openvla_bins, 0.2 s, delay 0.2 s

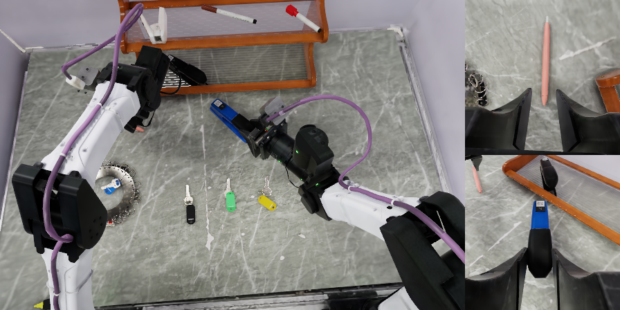R 37 -67 705, -68 -61 41, 71 -67 20, 33. L -271 -94 750, -67 1 74, 33 -89 31, 36. Camera 748, -1 -31 -95

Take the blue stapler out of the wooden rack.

126 131 134 128 128 128 0 128 128 128 128 128 128 102
